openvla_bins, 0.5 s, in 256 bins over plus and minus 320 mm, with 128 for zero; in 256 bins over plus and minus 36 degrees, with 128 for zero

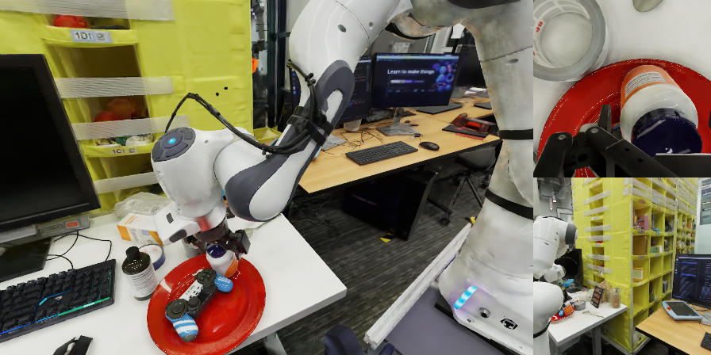R -108 184 597, 7 69 72, 97 11 -20, 88. Camera 533, 0 -87 -49

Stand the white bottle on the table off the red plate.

128 128 128 128 128 128 255
